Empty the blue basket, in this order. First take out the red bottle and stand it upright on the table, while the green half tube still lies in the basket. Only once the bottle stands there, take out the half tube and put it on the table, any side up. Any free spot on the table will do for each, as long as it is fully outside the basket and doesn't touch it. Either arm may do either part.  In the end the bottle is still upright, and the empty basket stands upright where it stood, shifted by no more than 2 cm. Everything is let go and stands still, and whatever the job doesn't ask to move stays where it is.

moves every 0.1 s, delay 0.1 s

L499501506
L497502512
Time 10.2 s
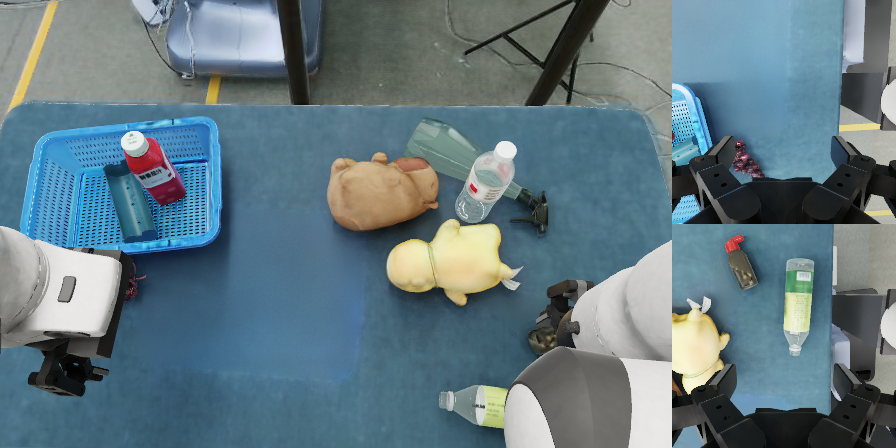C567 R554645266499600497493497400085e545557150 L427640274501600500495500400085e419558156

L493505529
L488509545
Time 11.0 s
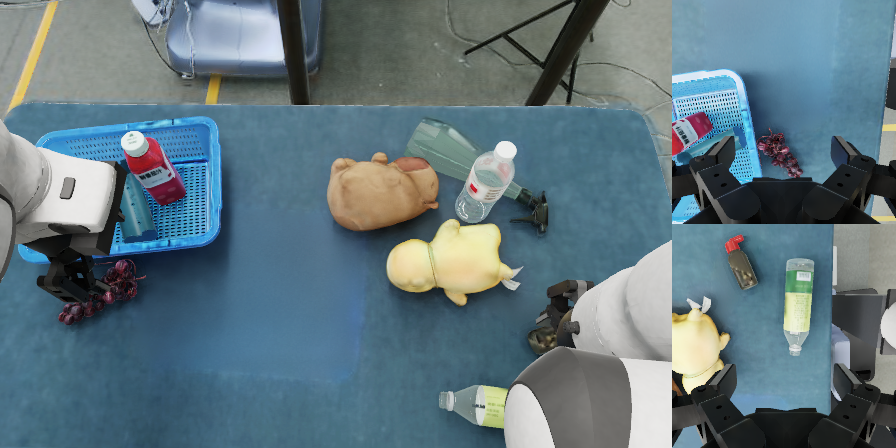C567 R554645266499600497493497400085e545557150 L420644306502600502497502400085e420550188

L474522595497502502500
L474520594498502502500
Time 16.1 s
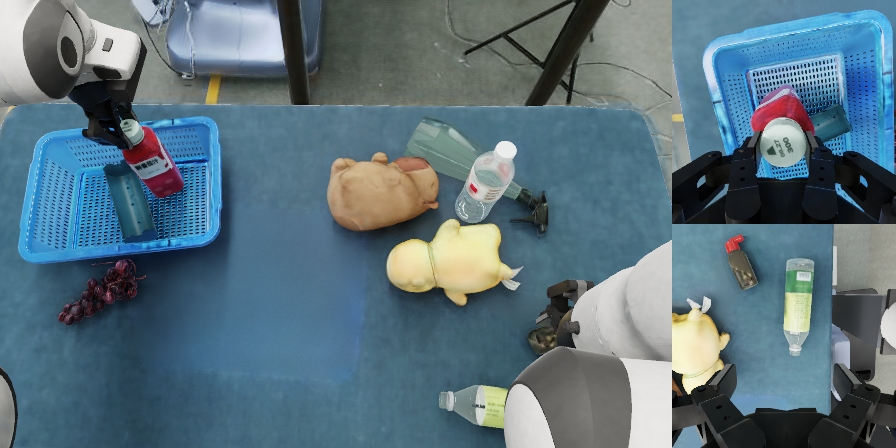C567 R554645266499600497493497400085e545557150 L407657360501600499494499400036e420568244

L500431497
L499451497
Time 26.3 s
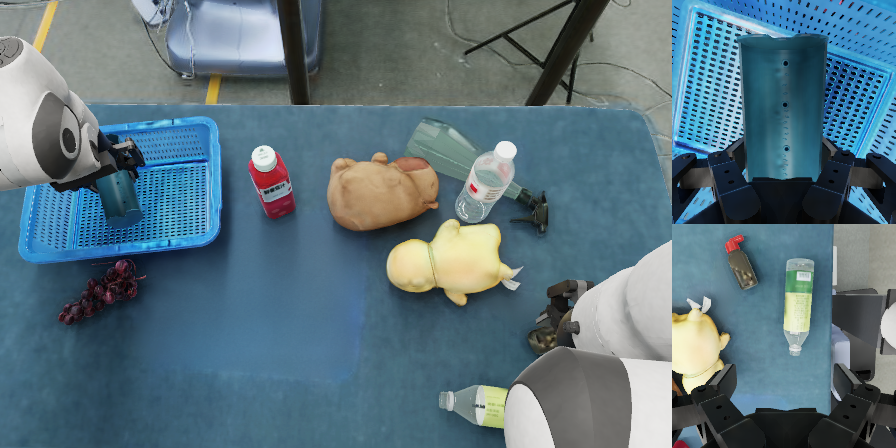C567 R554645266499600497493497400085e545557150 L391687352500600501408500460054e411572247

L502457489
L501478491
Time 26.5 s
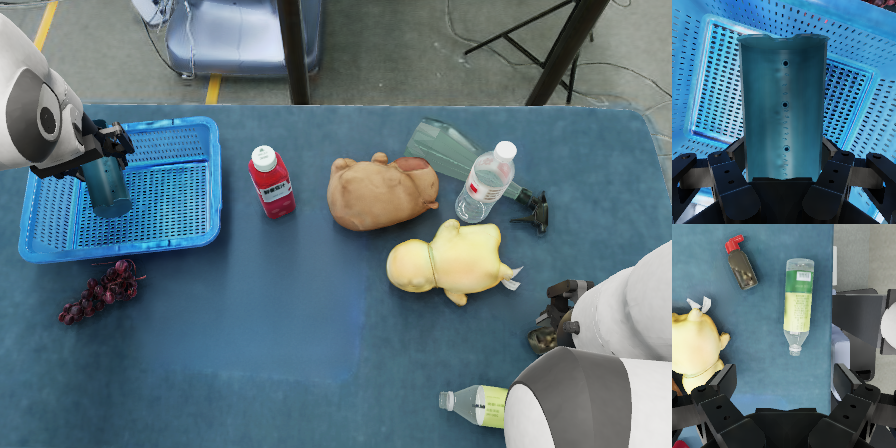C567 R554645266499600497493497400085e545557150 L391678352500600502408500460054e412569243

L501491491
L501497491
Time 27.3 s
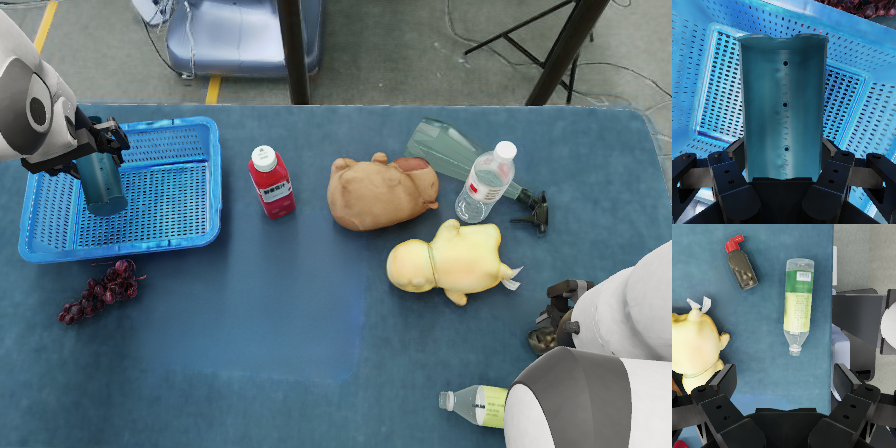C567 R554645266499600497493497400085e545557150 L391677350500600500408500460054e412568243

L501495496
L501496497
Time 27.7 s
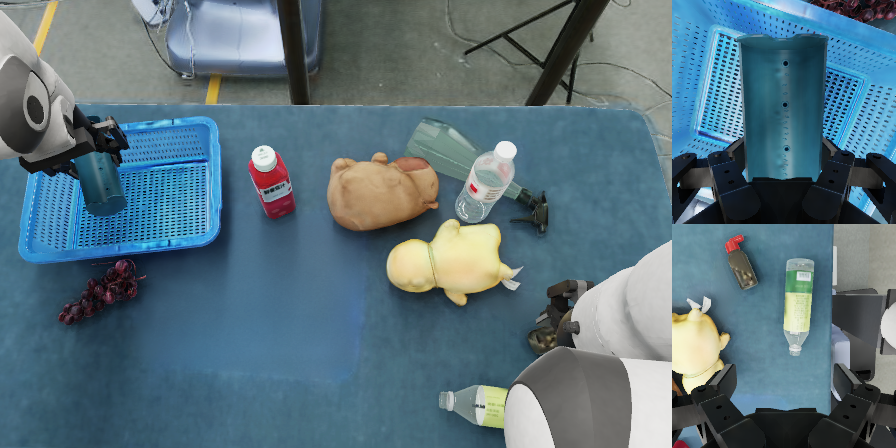C567 R554645266499600497493497400085e545557150 L392676350500600500409500459054e412567242

L500501498
hold
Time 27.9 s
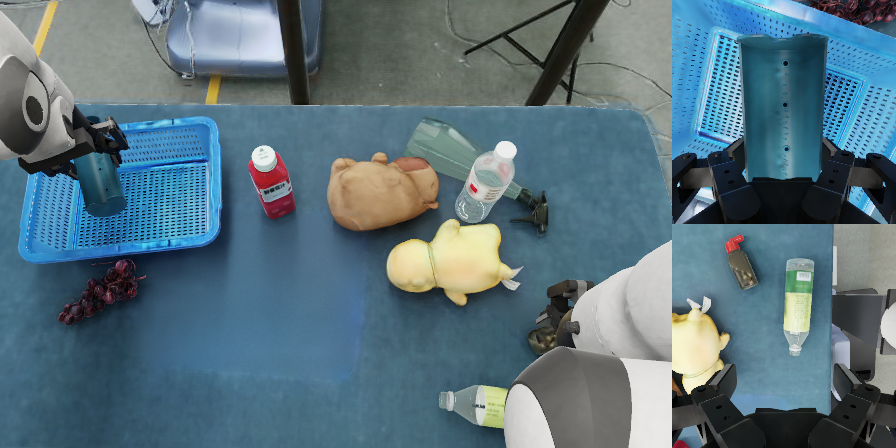C567 R554645266499600497493497400085e545557150 L392676349500600499409500459054e412567241

hold
hold
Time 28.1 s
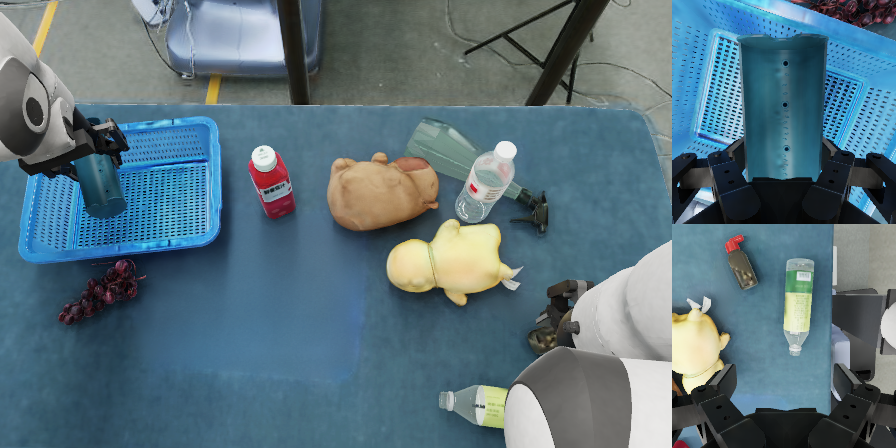C567 R554645266499600497493497400085e545557150 L392676349500600499409500459054e412567241

L499500502
L499500502
L499500502
L499500502
L499500502
L504500498
L509500493
L523500479
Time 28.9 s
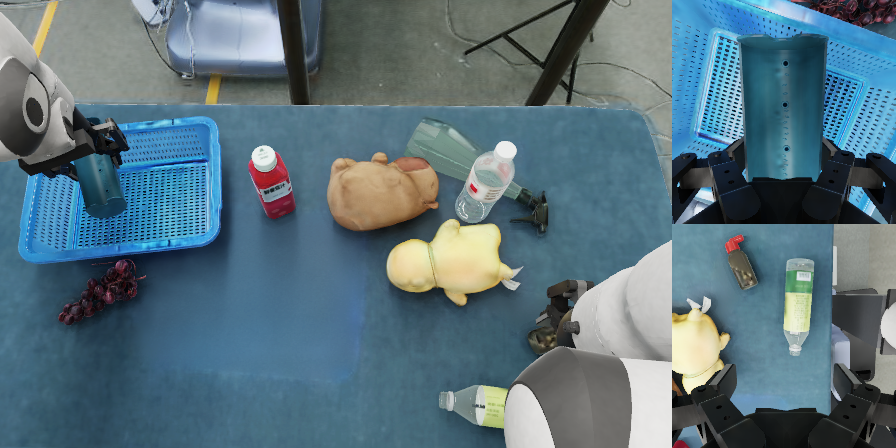C567 R554645266499600497493497400085e545557150 L392676349500600500409500459054e412567241

L536500466
L551498451
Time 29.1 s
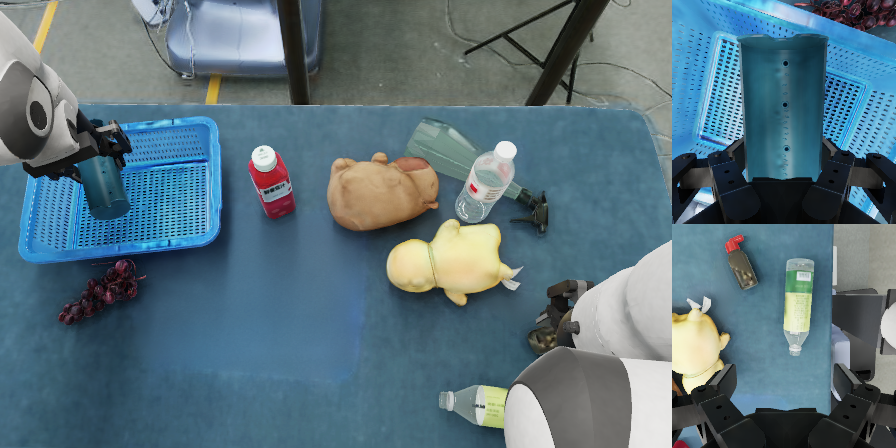C567 R554645266499600497493497400085e545557150 L396677347501600500409501459054e413565239

L560496440
L565495432
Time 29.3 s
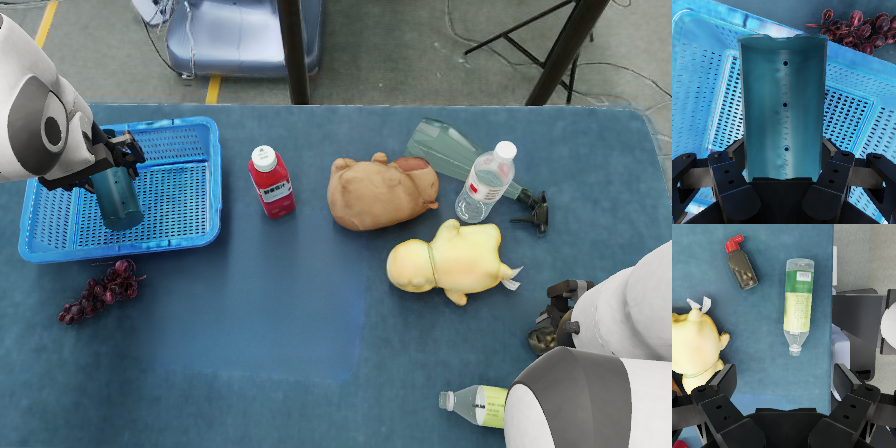C567 R554645266499600497493497400085e545557150 L404677340501600499409501459054e416562234

L566494429
L565495428
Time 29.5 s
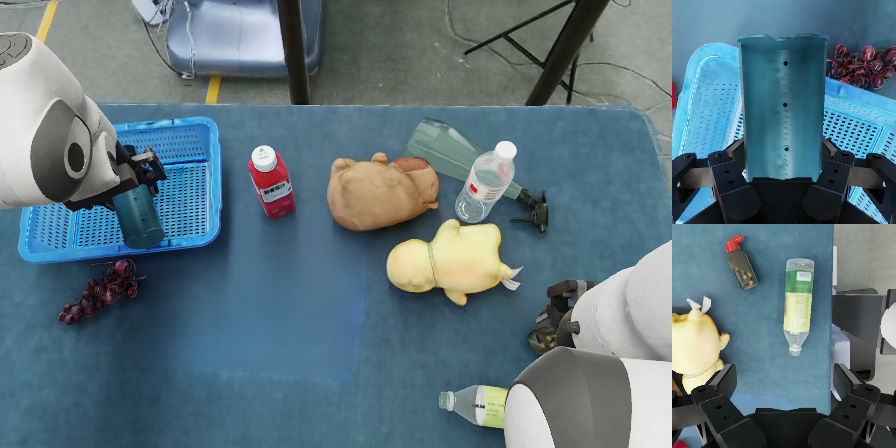C567 R554645266499600497493497400085e545557150 L414676331501600499409501459054e419558227

L563495429
L562496431
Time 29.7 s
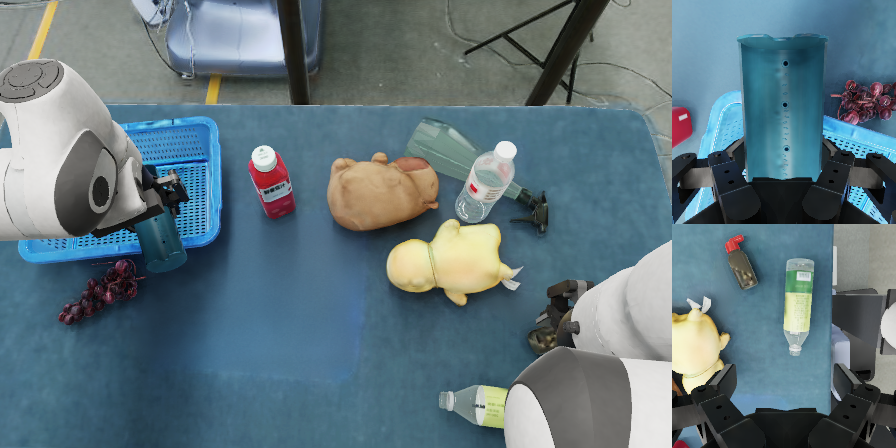C567 R554645266499600497493497400085e545557150 L424676321501600499409500459054e422554219

L562496433
L562505438
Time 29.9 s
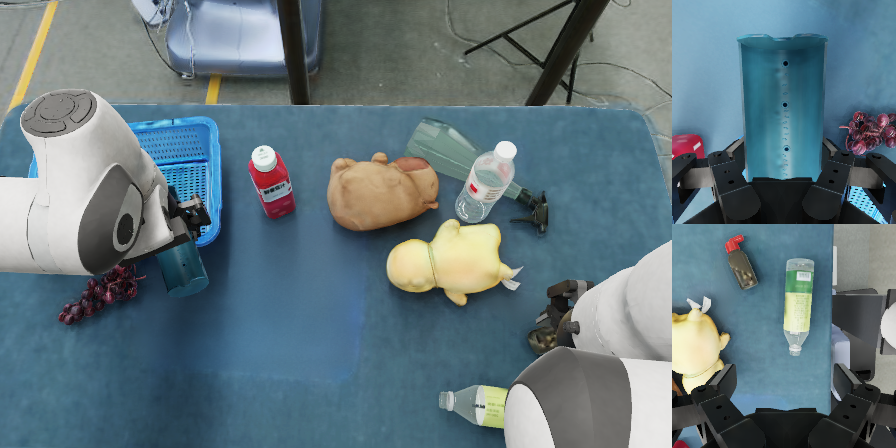C567 R554645266499600497493497400085e545557150 L434676311500600498409499459054e424552212

L561514443
L551537455
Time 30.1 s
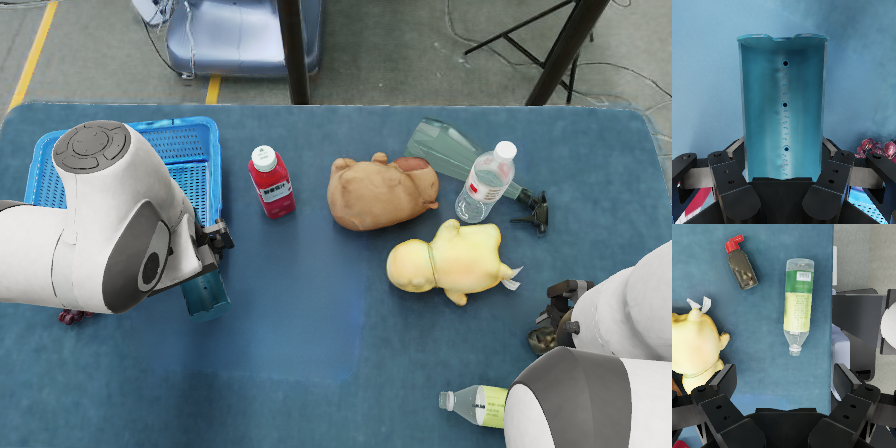C567 R554645266499600497493497400085e545557150 L443677302500600499409499459054e426551206

L541556465
L525570480
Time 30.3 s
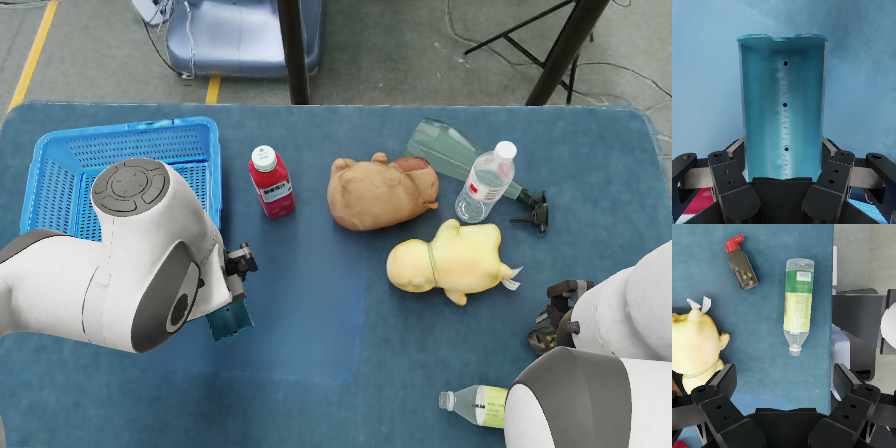C567 R554645266499600497493497400085e545557150 L450683296499600501409500459054e427551205

L514577491
L507570501
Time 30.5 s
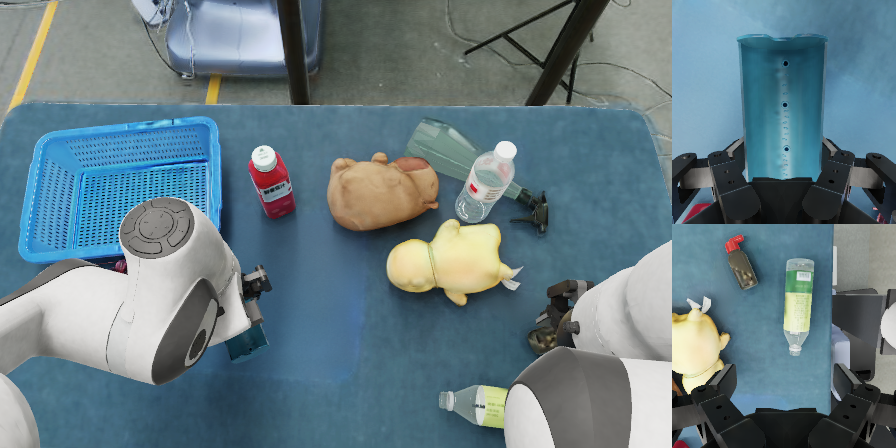C567 R554645266499600497493497400085e545557150 L452692292500600502409501459054e428552210

L506560506
L505546509
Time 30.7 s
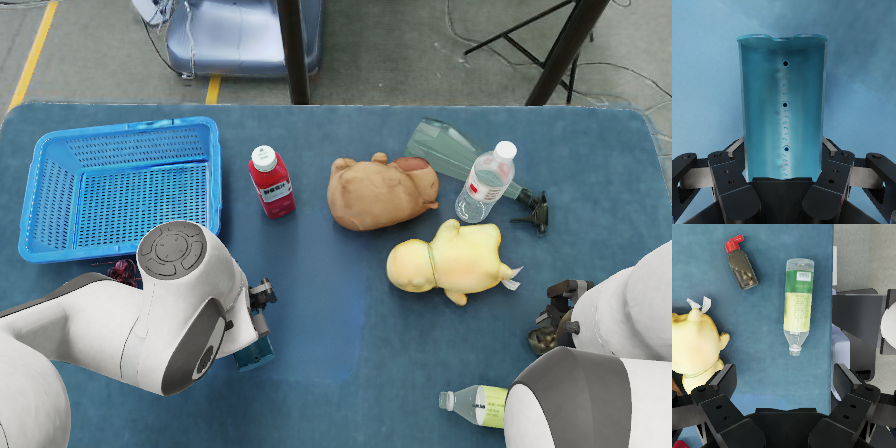C567 R554645266499600497493497400085e545557150 L453702291500600501409501458054e428554217

L503534511
L503526512
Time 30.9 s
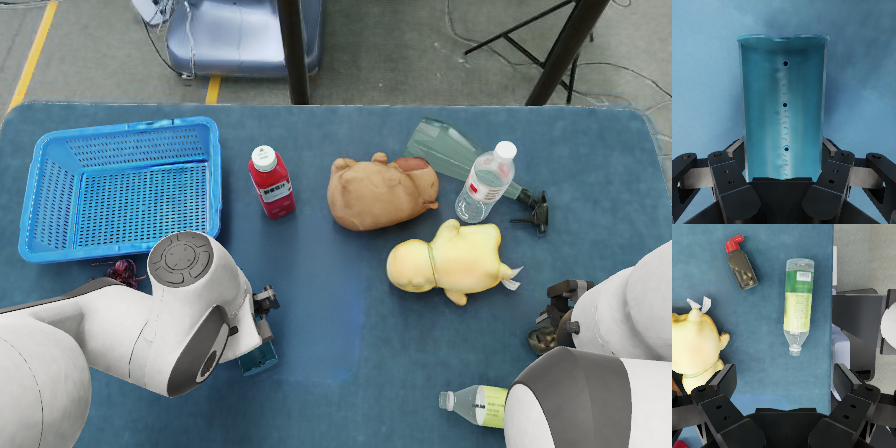C567 R554645266499600497493497400085e545557150 L453707290501600500409501458054e428556223

L504522511
L504517510
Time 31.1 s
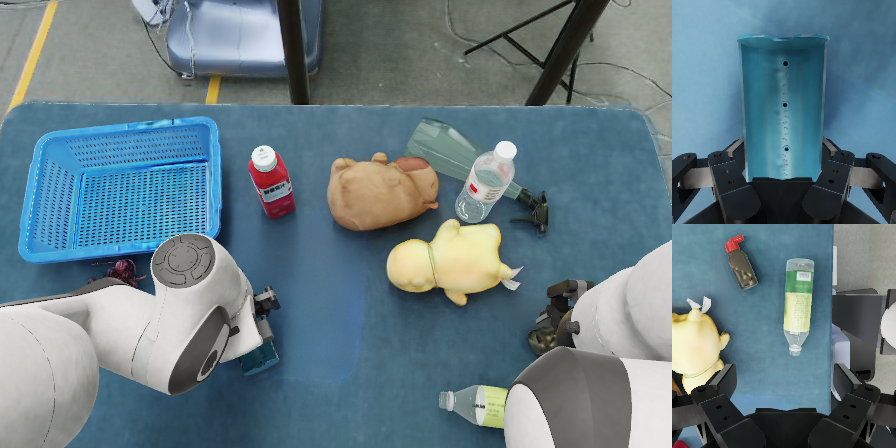C567 R554645266499600497493497400085e545557150 L452709291501600500409501458054e428557226

L505513509
L505511509500501501531
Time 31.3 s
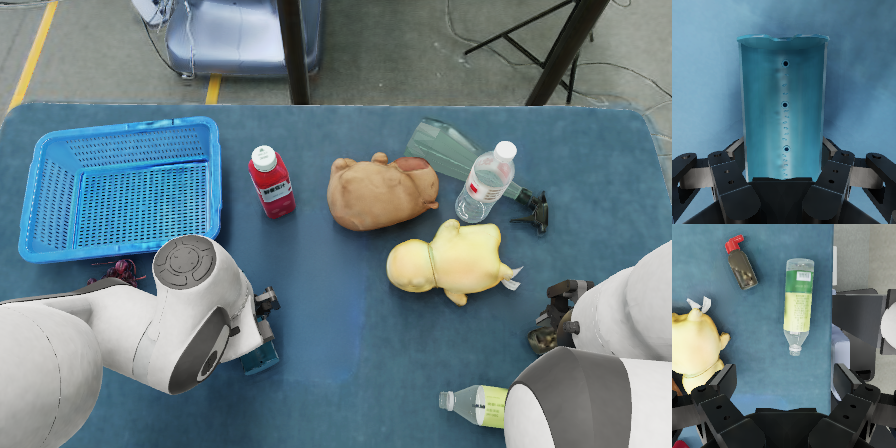C567 R554645266499600497493497400085e545557150 L452710291501600500409501458054e428558227

L505509509500501501531
L504509509500502501531
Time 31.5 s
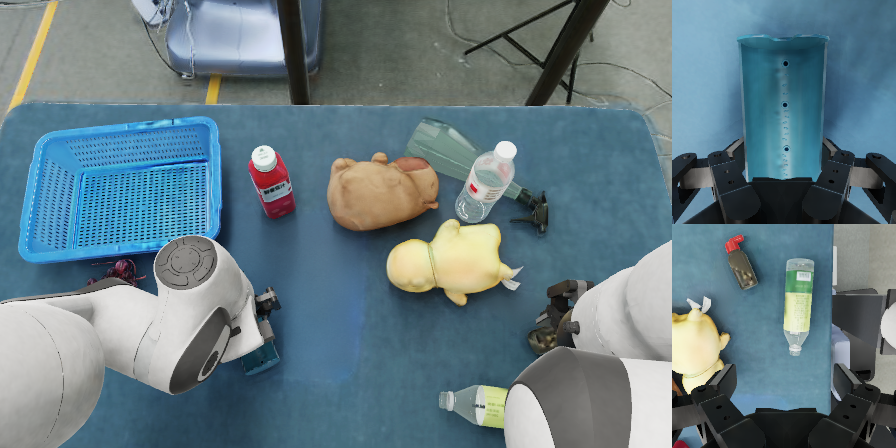C567 R554645266499600497493497400085e545557150 L453710291501600500409501458061e428558227

L504509509500502501524
L503502504499501501511
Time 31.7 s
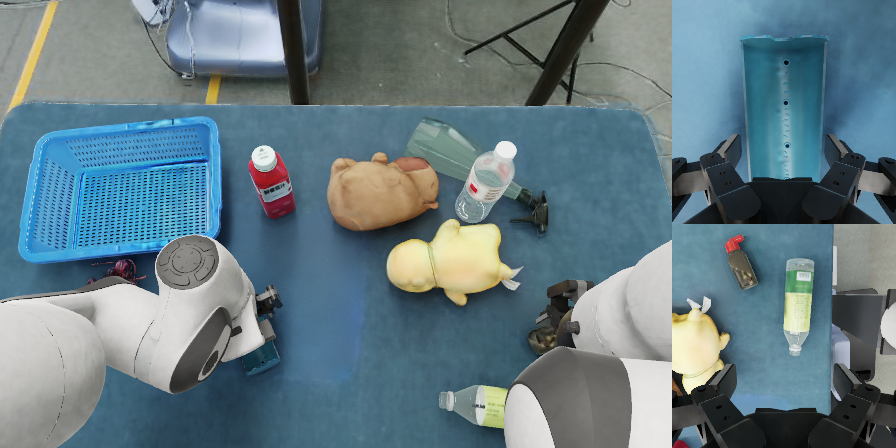C567 R554645266499600497493497400085e545557150 L453711292500600501409501459084e429558228

L501494499
L499471494
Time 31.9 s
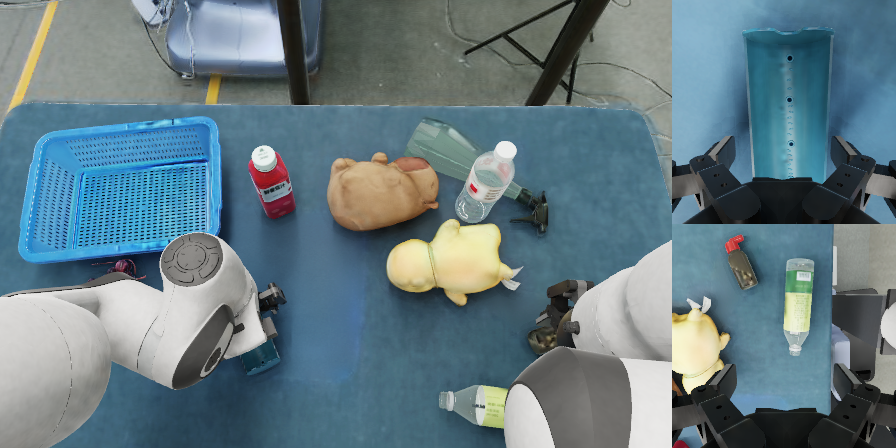C567 R554645266499600497493497400085e545557150 L454711293500600500409500459085e429559229

L496450490
L497430491
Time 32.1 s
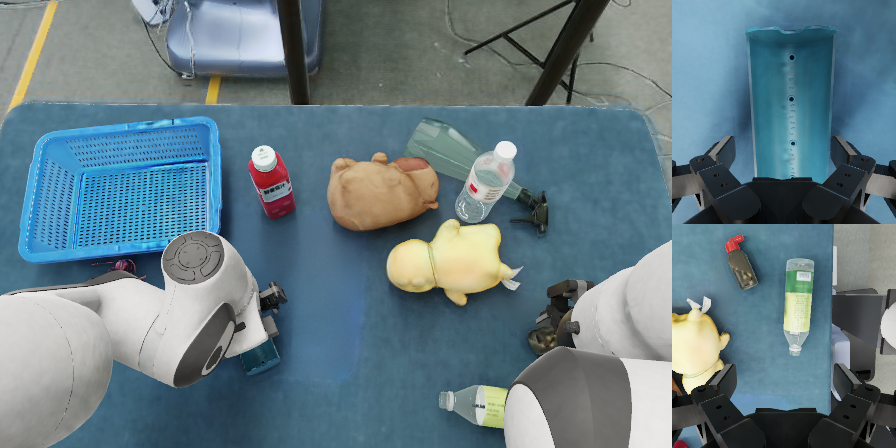C567 R554645266499600497493497400085e545557150 L454709293500600499409500458085e429557226

L497416493
L496425494
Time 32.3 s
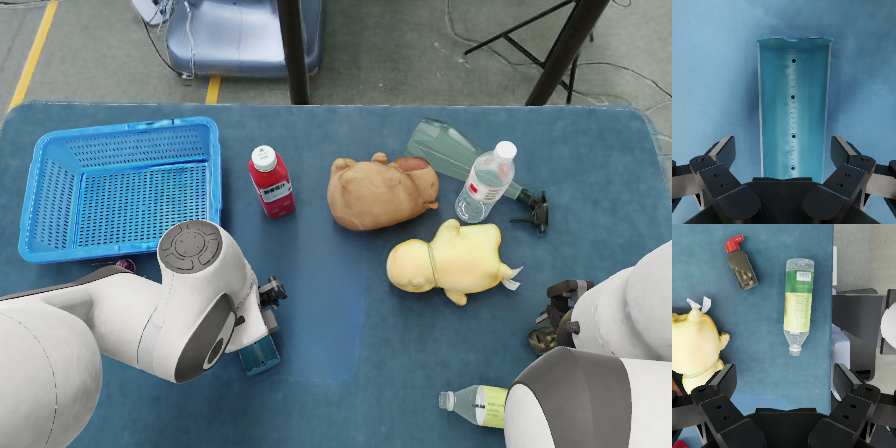C567 R554645266499600497493497400085e545557150 L454700293500600499409499457085e429554219

L495440494
L495464491
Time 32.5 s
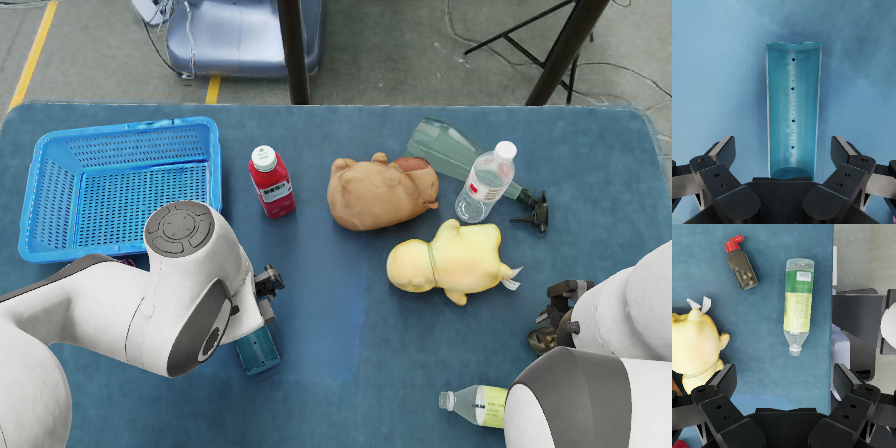C567 R554645266499600497493497400085e545557150 L454689295499600501409499457085e428552210

L497483489
L498494489
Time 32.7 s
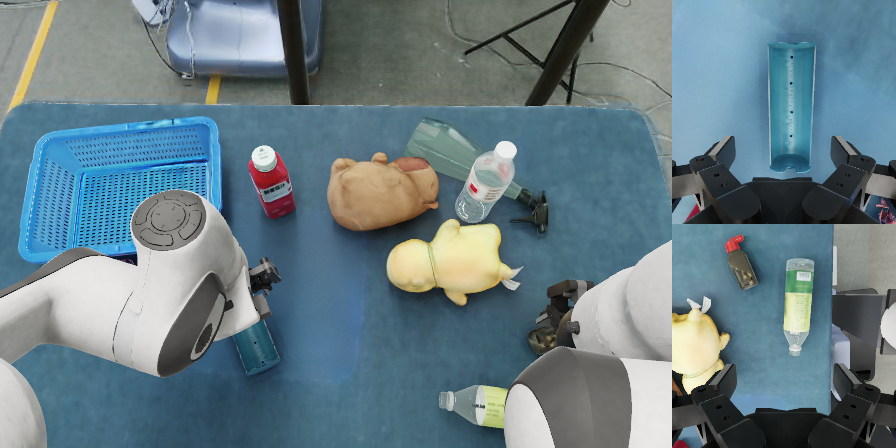C567 R554645266499600497493497400085e545557150 L454686295499600502410499457085e428551206

L498498488498502499500
L498497489498502499500
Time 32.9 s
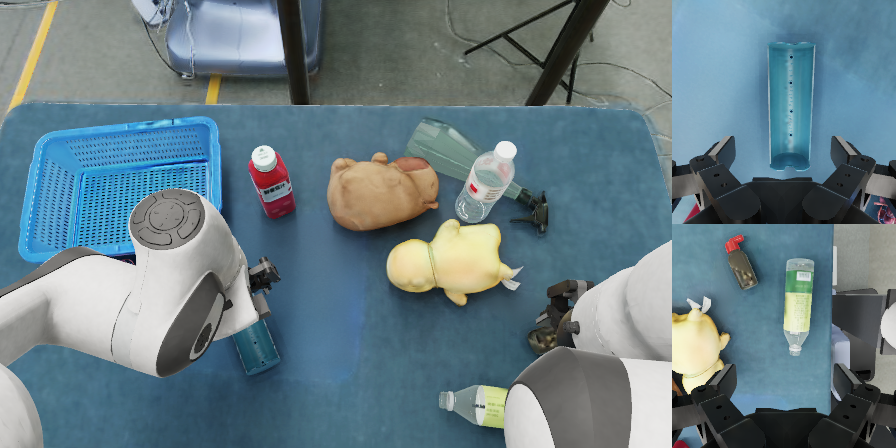C567 R554645266499600497493497400085e545557150 L454686295499600501410499457085e428551206

L498497489498502499500
L497497490
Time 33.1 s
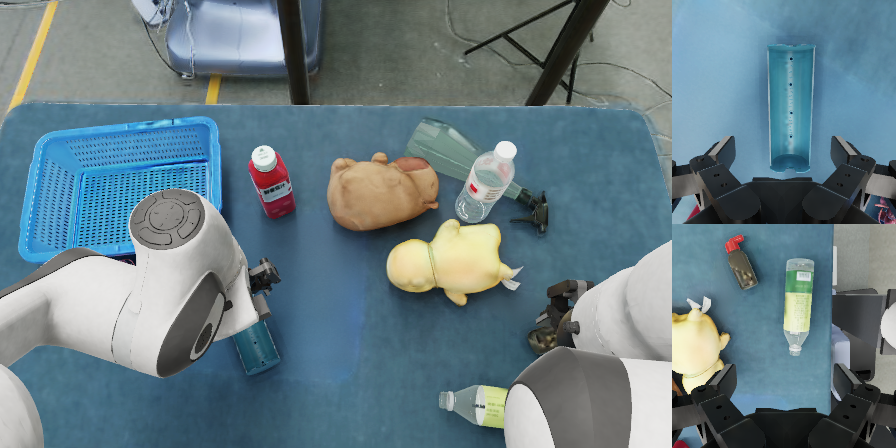C567 R554645266499600497493497400085e545557150 L454686294499600500409499458085e428551206

L496496493
L496495495
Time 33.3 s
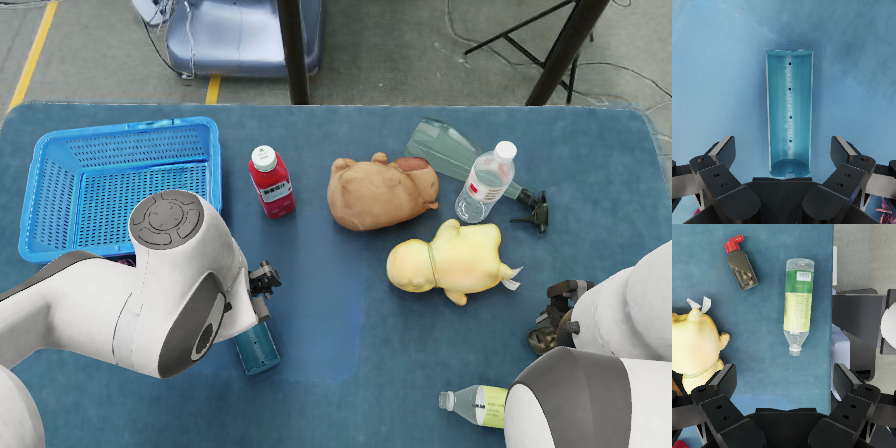C567 R554645266499600497493497400085e545557150 L454686293500600499409499459085e428551206

L497495497
L499496498
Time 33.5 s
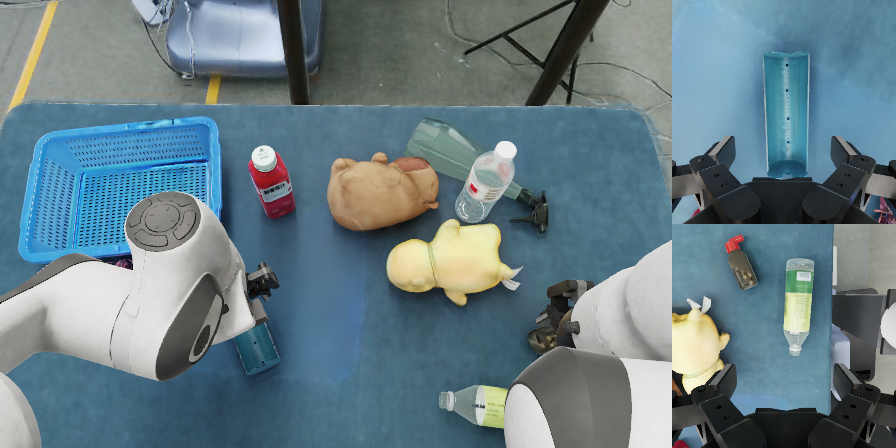C567 R554645266499600497493497400085e545557150 L453686292500600499409499459085e428551204

L500497499
L501499500
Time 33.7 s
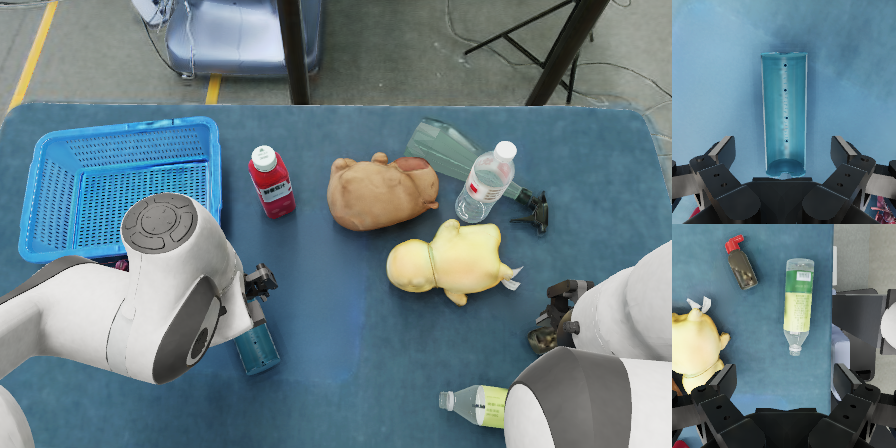C567 R554645266499600497493497400085e545557150 L453685292499600500409499459085e428550203

hold
L501502501
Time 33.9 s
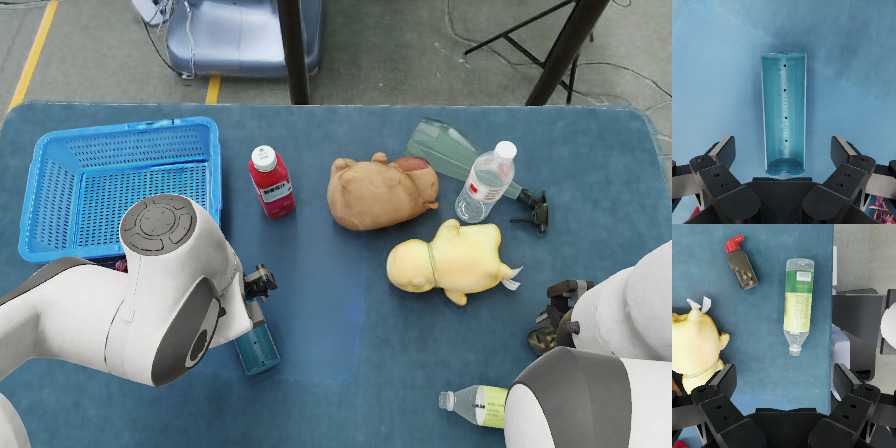C567 R554645266499600497493497400085e545557150 L453685292499600500409499459085e428550203

L501502501
L501502501
L501502501
L501502501
L501502501
L501502501
L501502501
L501502501
L501502501
L501502501
L501502501
L501502501
L501502501
L502501502
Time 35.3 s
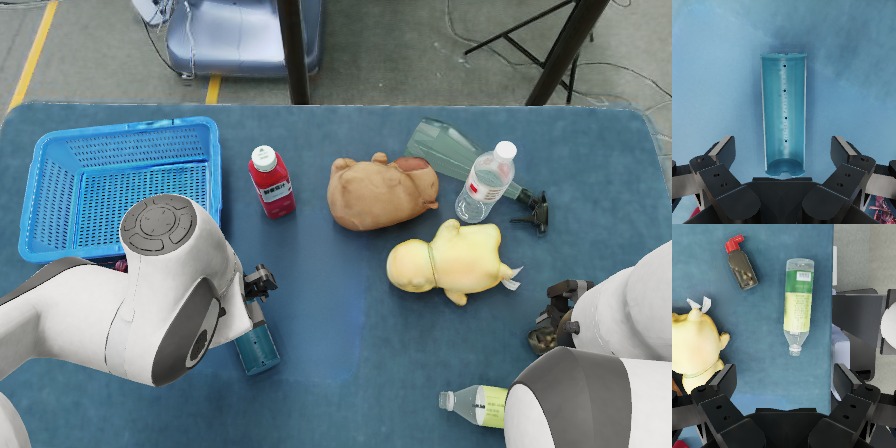C567 R554645266499600497493497400085e545557150 L453685291499600500409499459085e428550203

L502501502
L502500502
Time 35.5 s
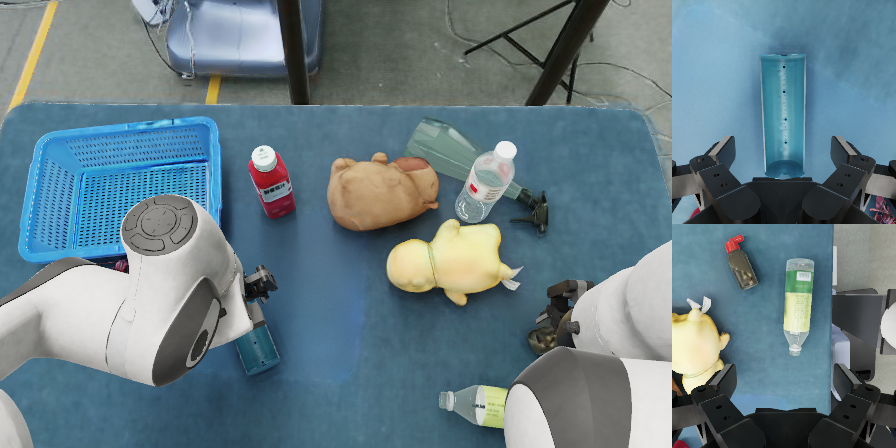C567 R554645266499600497493497400085e545557150 L453685291499600499409499459085e428550203

done
